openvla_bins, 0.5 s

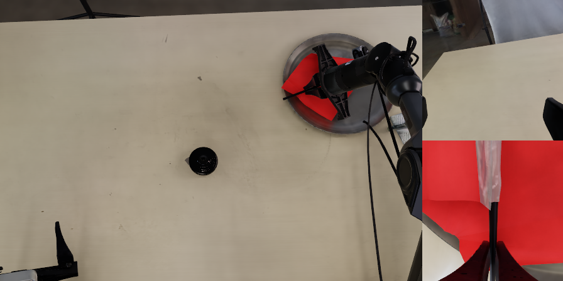R 228 -118 958, -42 10 90, 35 93 6, 4. L -311 158 699, -22 -82 53, 95 -7 29, 100. Camera 903, 0 -33 -94

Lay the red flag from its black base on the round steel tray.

128 128 128 128 128 128 66 128 128 128 128 128 128 255
